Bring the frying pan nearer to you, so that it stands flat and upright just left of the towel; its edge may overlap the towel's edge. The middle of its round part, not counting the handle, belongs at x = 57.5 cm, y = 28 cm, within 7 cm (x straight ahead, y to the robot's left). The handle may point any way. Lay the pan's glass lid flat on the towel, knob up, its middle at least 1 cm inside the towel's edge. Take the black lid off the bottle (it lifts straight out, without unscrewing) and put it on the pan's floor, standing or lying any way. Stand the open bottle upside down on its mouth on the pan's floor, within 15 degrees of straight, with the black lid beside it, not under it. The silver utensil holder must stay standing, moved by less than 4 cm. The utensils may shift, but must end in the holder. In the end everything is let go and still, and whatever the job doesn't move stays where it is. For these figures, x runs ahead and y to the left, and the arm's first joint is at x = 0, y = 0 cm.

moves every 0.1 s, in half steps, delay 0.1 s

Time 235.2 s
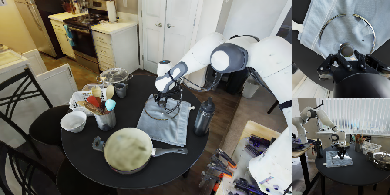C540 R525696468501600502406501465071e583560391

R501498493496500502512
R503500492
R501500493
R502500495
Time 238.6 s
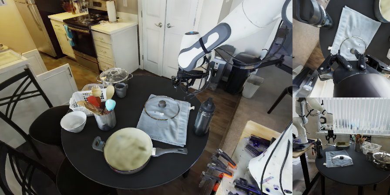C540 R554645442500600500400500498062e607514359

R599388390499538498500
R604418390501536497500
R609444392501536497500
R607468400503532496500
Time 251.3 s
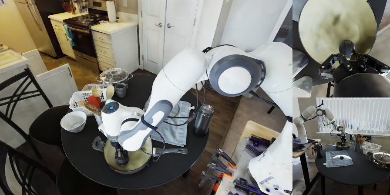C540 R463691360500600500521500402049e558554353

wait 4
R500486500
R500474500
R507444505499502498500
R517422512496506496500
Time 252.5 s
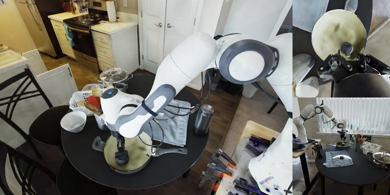C540 R471675366509599492510491401071e565545358

R628468595455548469517
R629478597453552468508
R622480593453552468500
R613478593453554468500
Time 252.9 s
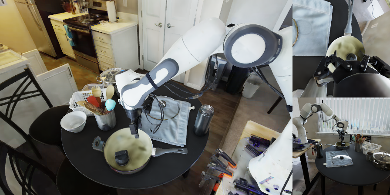C540 R492670380521593470484473405089e572542367

R604478593454554470500
R598484599454554470500
R596490602454556467500
R595494605454558465500
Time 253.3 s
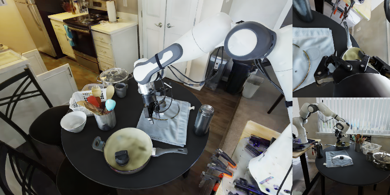C540 R514664394525578443454458422089e581544379

R592498608455560464500
R594498612455560464500
R593498615456558461500
R594498616456558461500
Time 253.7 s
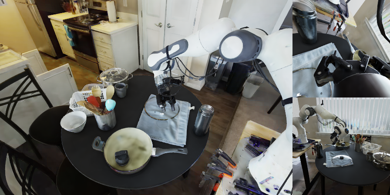C540 R533659409519558421427454449089e588554391

R594506612456558461500
R596516607456558461500
R603536585455556460500
R610556568455554460500
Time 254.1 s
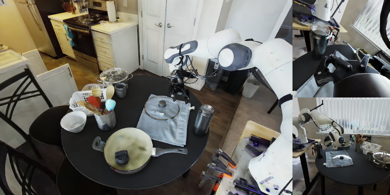C540 R555655425500532405408463488089e601572403

R615578543457554459500
R620592525457554459500
R614596510459550462500
R608592502462546463500
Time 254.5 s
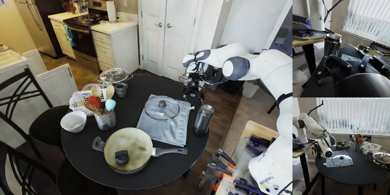C540 R575665430478512403404482520089e615588408

R587590495470536470500
R568586488477526476500
R540580482487514482500
R521574479494506487500
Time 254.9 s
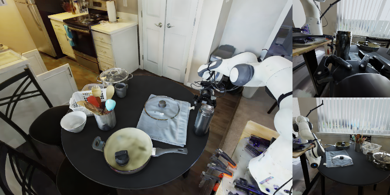C540 R589674428463503407407495537089e626596409

R505562484497502490500
R498554487500500491500
R496544496503500492500
R496538500504500491500
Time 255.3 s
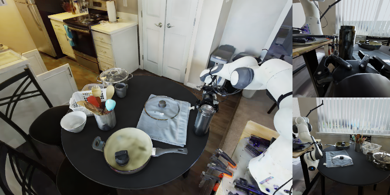C540 R592679425462499408408498538089e628600409

R496534502505500493500
R496534502505498493500
R496532502504498494500
R496532502504498494500
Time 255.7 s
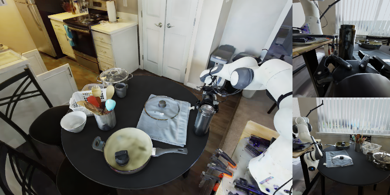C540 R592680425462500408408498538089e627600409

R496530502504498494500
R496524500502498495500
R496514500
R496506502
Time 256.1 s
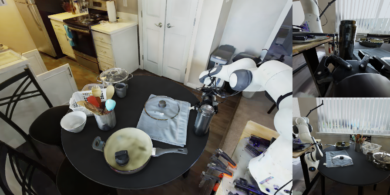C540 R592684425463502407407500537089e627602408

R497498504
R500494504
R502494504
R501494502
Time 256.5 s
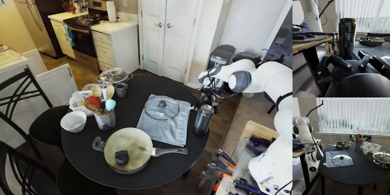C540 R591685425463503407407500537089e626604408

R502494499
R501494497
R501494497
R501494497
R501496497
hold
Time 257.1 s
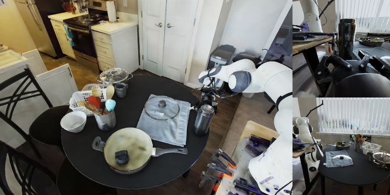C540 R591684425463503407407501537089e626604408

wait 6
R496498493
R494498487
R488498477
R481498467
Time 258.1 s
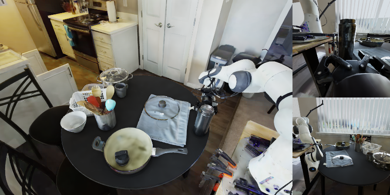C540 R591684424462501407407501538089e626603408

R477496458
R475494450506500499500
R475492445507498501500
R480492445507498501500
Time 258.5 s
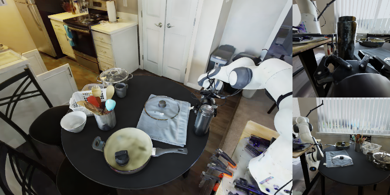C540 R588685419461499408408502539089e625598409

R482492446507498501500
R483492448509498500500
R484494450509498500500
R484494450509498500500
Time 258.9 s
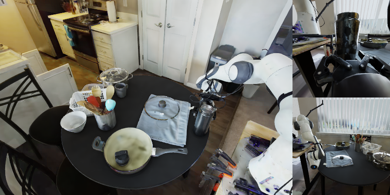C540 R584684412461499408408502539089e622590410

R486494453510498502500
R487496455510498502500
R489496465510498502500
R494496474510498502500
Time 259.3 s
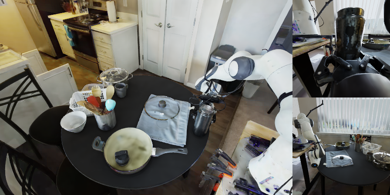C540 R582684406461499408408502539089e621586410

R496498484510498502500
R500500491510498502500
R502500495510498502500
R502502495510498502500
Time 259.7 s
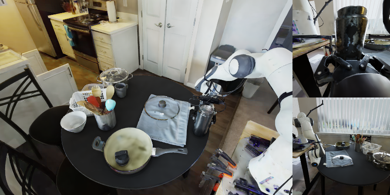C540 R582683404461499408408502539089e620583409

R503502496510498502500
R501502497510498502500
R501500497507498501500
R503500496506496499500
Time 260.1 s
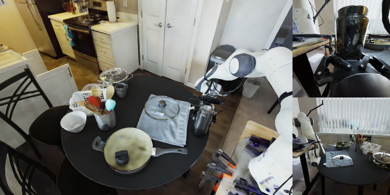C540 R581684404461501408408500539089e620582409

R503500496
R504502498
R504502498
R504504500
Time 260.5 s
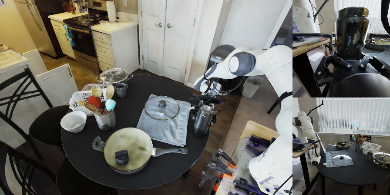C540 R581683404462503407407500538089e619580409

R504504500
R503504501
hold
hold
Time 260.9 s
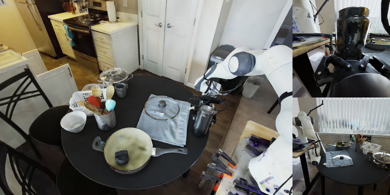C540 R582684403462503407407500538089e618580409

hold
hold
hold
hold
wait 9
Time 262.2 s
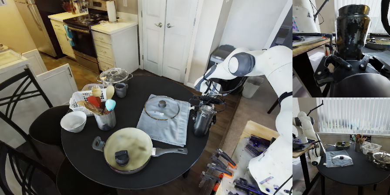C540 R582684403462503407407500538089e619581409

R501496502
R500496500
R500496500
R500496500
R500496500498502501460
R500496500498502501460
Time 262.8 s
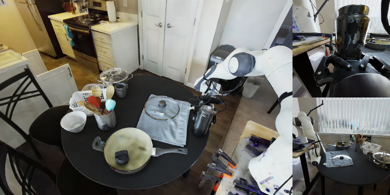C540 R582684404463503407407500537088e619581409

R500496500498500501460
R499496498497500499460
R499496498497500499460
hold
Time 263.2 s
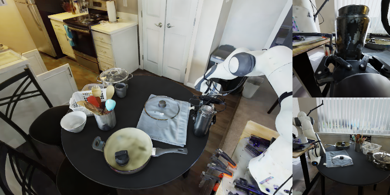C540 R582684404462503407407500538087e619581409

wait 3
R500490500
R498482501
R494458501502500504490
R488432499504502507490
R468404494512502525490
R451380486520504539490
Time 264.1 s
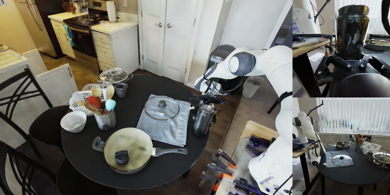C540 R581680404463502407407497537087e619577409

R422370474529508564490
R402370464537510578490
R385384457545512590490
R378398451547514595490
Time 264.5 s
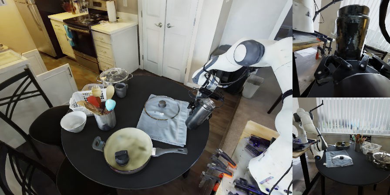C540 R570666403461501408413466536087e619567407

R374416449551514598490
R373432447552516599490
R371448448554516600490
R370460449554516600490
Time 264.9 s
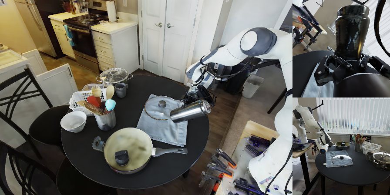C540 R550654397457501410443422526087e618557404

R367468452556516599490
R366472455556516599490
R367478457558516598490
R368484459561516599490
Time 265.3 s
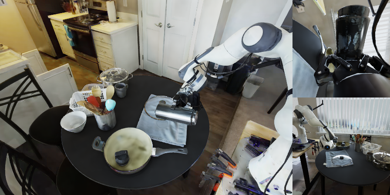C540 R529650391452501412490401505087e616554403

R367492461562516599490
R367498461562516599490
R368506463562516599490
R368512463562516597490
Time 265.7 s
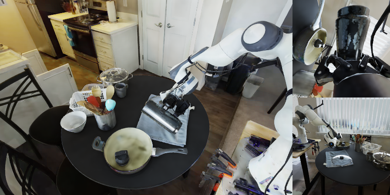C540 R507647385446502416542414471087e613556403

R373524465563514596490
R376532470563514596490
R386544477563514591490
R392554480562514588490
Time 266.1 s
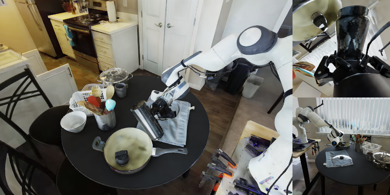C540 R492649380443502418570449450087e609562404

R411572486553514574490
R426588490544512561490
R448602495529508541490
R465610497520506526490
